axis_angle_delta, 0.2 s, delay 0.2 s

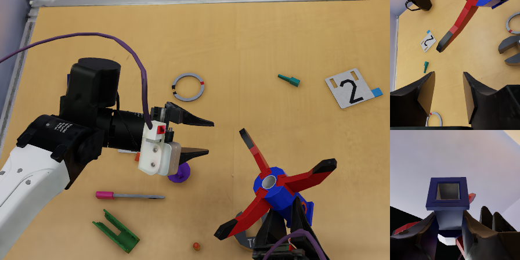R 193 -65 182, 96 -18 -20, 4 83 -55, 31. L 291 65 217, 0 -95 -30, -85 16 -50, 42. Camera 2 -2 854, 43 12 -90, 6 -99 -10

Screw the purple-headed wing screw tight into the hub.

right position: -2.1 -2.3 -4.3; rotation: -0.89 0.45 0.10 16.8; gripper: 1.6
left position: -0.1 2.4 -0.8; rotation: 0.29 0.79 0.54 41.6; gripper: 4.2
